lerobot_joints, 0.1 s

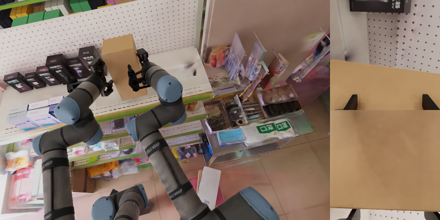R joints -35 -121 -54 -32 90 -82, 617 363 234, 50 74 -46, 38 29 88, 88. L joints -44 -69 -111 -30 63 -86, 531 476 232, 86 23 -45, 38 30 88, 88. Camera 190 -21 868, 37 26 -89, 43 -90 -9
{"right_j1.pos": -34.6, "right_j2.pos": -121.4, "right_j3.pos": -54.2, "right_j4.pos": -31.6, "right_j5.pos": 90.3, "right_j6.pos": -81.9, "right_grip.pos": 100, "left_j1.pos": -44.5, "left_j2.pos": -69.1, "left_j3.pos": -111.5, "left_j4.pos": -29.6, "left_j5.pos": 62.7, "left_j6.pos": -86.3, "left_grip.pos": 100}

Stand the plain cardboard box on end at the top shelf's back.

{"right_j1.pos": -33.7, "right_j2.pos": -124.7, "right_j3.pos": -51.6, "right_j4.pos": -28.4, "right_j5.pos": 89.9, "right_j6.pos": -82.5, "right_grip.pos": 100, "left_j1.pos": -42.9, "left_j2.pos": -71.6, "left_j3.pos": -112.5, "left_j4.pos": -23.8, "left_j5.pos": 60.3, "left_j6.pos": -85.4, "left_grip.pos": 100}
